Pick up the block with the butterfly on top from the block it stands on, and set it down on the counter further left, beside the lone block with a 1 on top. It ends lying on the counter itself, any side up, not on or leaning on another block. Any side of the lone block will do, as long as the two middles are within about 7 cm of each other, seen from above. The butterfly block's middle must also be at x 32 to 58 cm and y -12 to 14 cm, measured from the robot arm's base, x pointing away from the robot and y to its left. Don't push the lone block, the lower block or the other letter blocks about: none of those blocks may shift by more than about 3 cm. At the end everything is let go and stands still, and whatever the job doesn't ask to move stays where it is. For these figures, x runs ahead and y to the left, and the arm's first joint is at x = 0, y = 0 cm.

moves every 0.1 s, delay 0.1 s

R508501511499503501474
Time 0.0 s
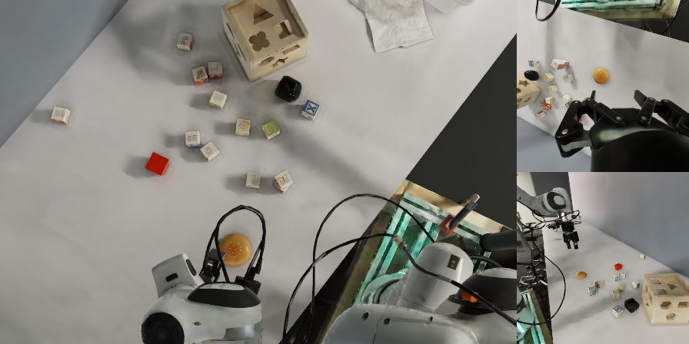C581 R474833248514597521469525408087e578727226

R515502522499506502474
R523502534498511503477
R528500541497514505487
R528498539497514506500
R529497537496515508500
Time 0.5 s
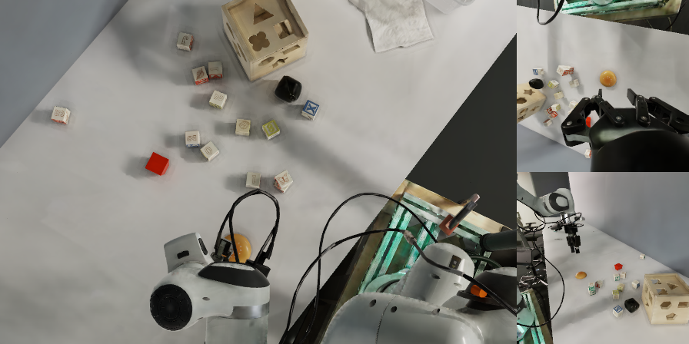C581 R481835260516597516455522413062e581727225

R530497536496516508500
R527497531497515508500
R527499532497516508500
R527500533496517509500
R523500528497515508500
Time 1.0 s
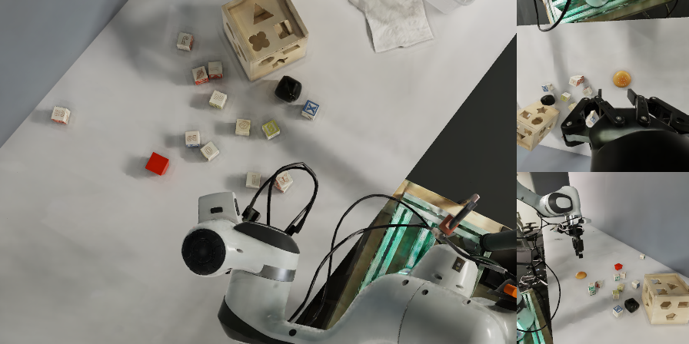C581 R490835272512599510439515423062e586728224

R525502530496516508500
R525504532496517508500
R523504529497516507500
R524507532497516507500
R525510532497515507500
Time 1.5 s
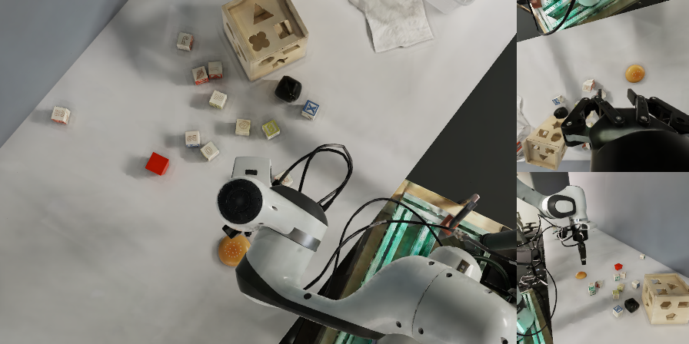C581 R499837286506600503422507438062e589729223

R526512534497515507500
R519509524498511506500
R517511522499507505500
R513512519499504504500
R513514519499503503500
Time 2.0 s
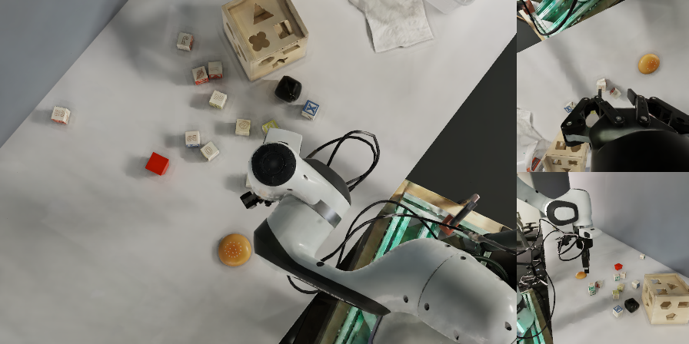C581 R506841295502600501415502448062e589729223

R512514519499502502500
R510512516
R507512513
R505511510
R505511509
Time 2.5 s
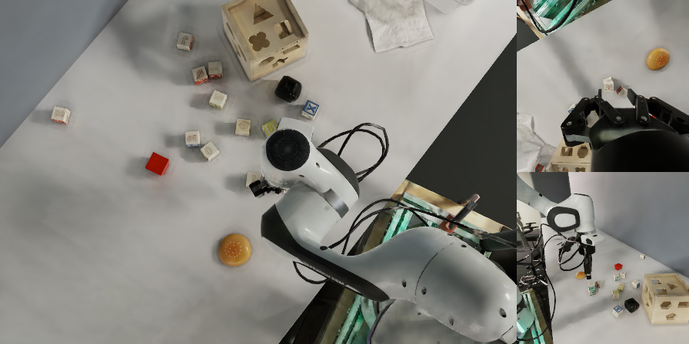C581 R509845300501600499413500450062e587728225

R505510508
R505510509
R505510509
R505509509
R505507507
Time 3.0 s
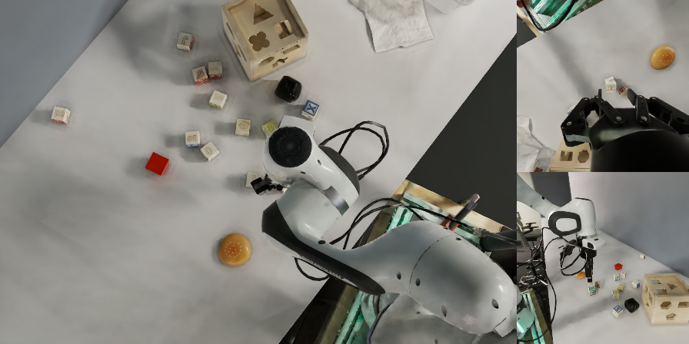C581 R510848301500600499413500450062e585728227

R504504506
R504502505
R503501505
R503501505
R503501504
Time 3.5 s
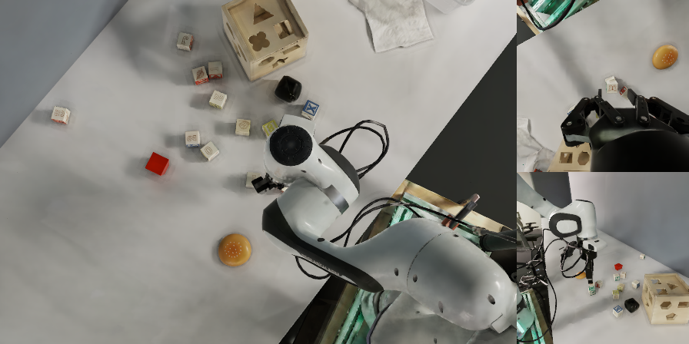C581 R510849302500600499413500450062e584727227

R503501503
R502501501
hold
hold
hold
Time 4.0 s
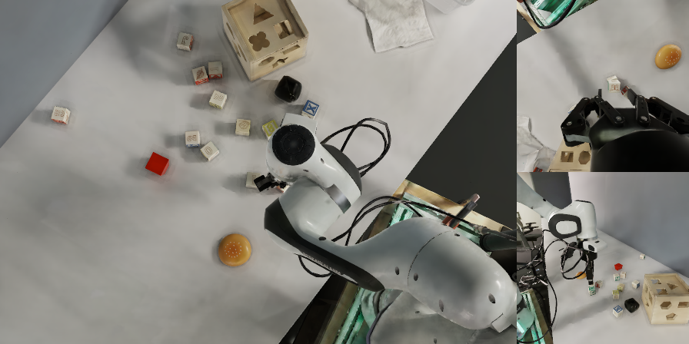C581 R511849303500600500414500449062e584727228

hold
R499509499
R499517498500498500500
R499518497
R500520497
R499518498
R498516499
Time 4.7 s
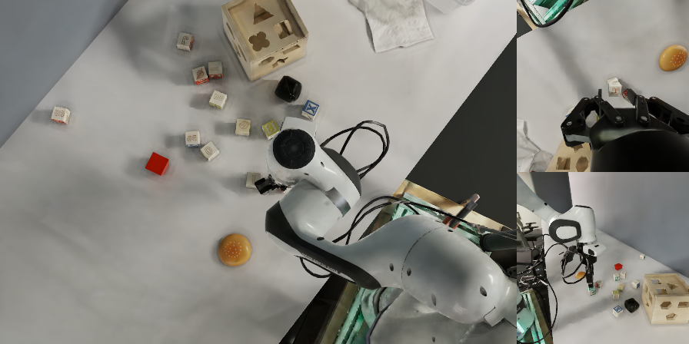C581 R511855302500600500415500448062e582727230

R498514499
R498511499
R498510499
R498510499
R498510499
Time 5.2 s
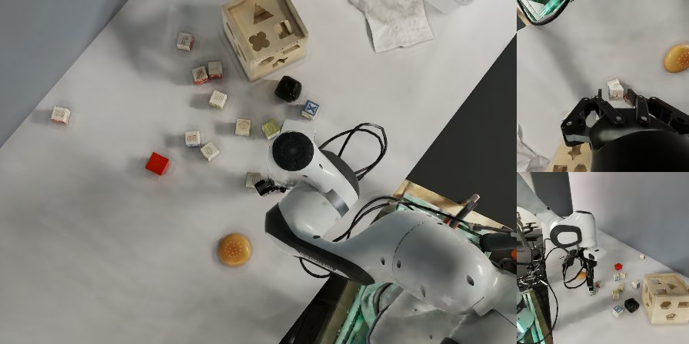C581 R511859302500600500415500448062e579727232

R499509499
R499506499
R499504500
R499502500
R499501500
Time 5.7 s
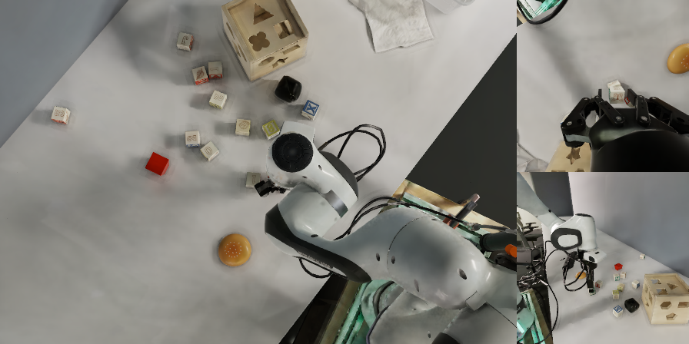C581 R511861302500600500415500448062e578726233

hold
hold
R499500500500500500460
R499500500500500500460
R499500500500500500460
R499500500500500500460
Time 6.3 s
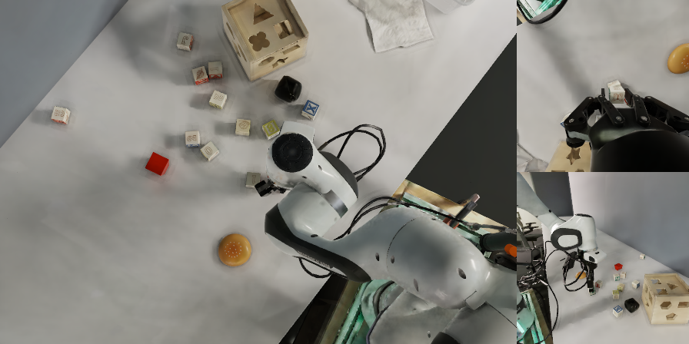C581 R511861302500600500415500448040e578726233

R499500500500500500460
R499500499500500500468
R499500499500500500470
R499500499500500500470
R499500499500500500470
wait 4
